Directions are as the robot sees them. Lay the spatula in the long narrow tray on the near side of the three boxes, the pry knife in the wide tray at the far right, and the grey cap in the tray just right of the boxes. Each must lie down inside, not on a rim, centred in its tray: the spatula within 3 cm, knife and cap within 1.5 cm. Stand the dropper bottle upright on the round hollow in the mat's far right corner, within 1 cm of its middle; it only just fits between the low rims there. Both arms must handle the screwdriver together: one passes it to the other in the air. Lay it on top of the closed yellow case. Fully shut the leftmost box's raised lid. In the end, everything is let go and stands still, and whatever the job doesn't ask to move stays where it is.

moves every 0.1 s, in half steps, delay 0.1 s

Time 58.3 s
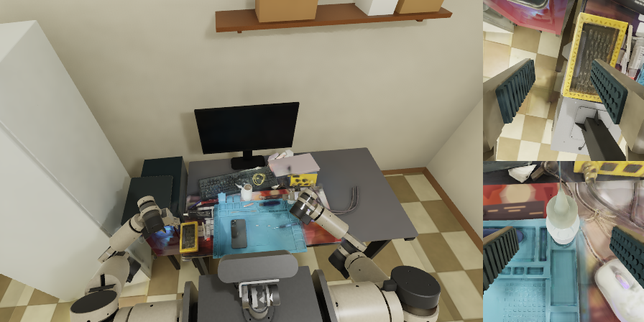C548 R562777432497585552600500505075e603735346 L411763383502598518595493530049e373725337

L529530546506488498500e528514504
L536536561512486499500e538518503
L539542569514486499500e542524501
L539548575516486501500e548524499
L542548581522488504500e554524498
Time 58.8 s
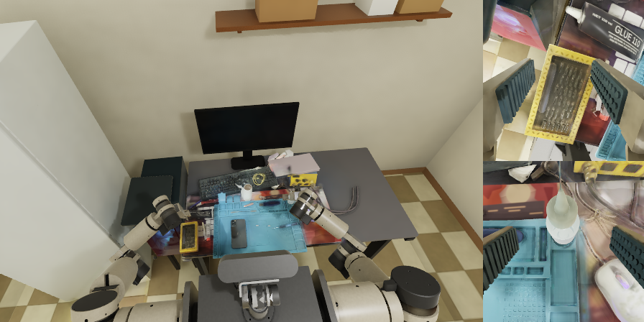C548 R562777432497585552600500505075e603735346 L420773401499595530590488541049e383729337

L542546581524492508500e558524496
L542542579525496510500e561522494
L547536576527502512500e563520492
L553528570527508516500e565518491
L562520563529512518500e563514488
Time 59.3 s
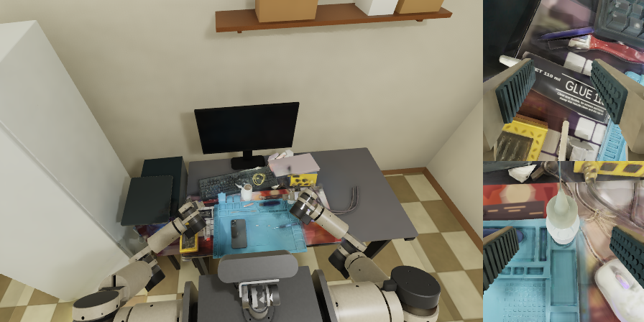C548 R562777432497585552600500505075e603735346 L433783424489583554591486539049e399735335

L570512553529518516500e559512486
L577506542525522516500e555510486
L580502532523522518500e555504488
L580498524521522516500e549502487
L577496514517522513500e539502489
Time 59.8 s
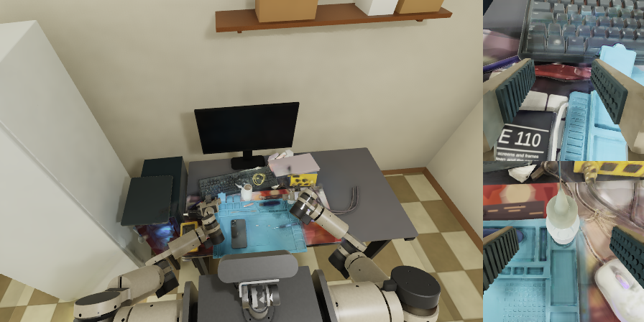C548 R562777432497585552600500505075e603735346 L454784436490565576598495517049e413737332

L566498507513520511500e531502490
L550498504510514507500e523502492
L528500500504508504500e514500497
L510500499e504500498
hold
